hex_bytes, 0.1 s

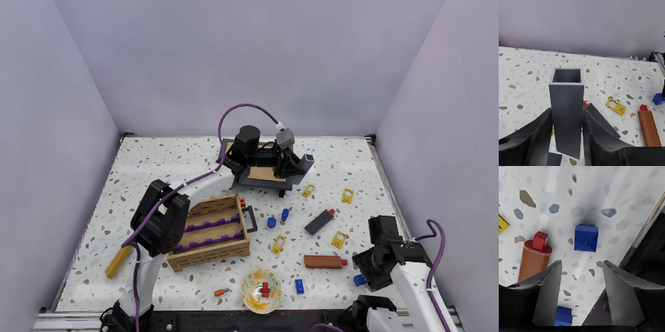R 348 798 234, 28 95 15, 35 5 -94, 46. L 172 642 511, 99 9 6, 6 -6 -100, 28. Camera 871, 2 78 62, 100 -2 0

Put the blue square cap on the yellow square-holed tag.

80680F8157D47F181376A800800800800800800FFF
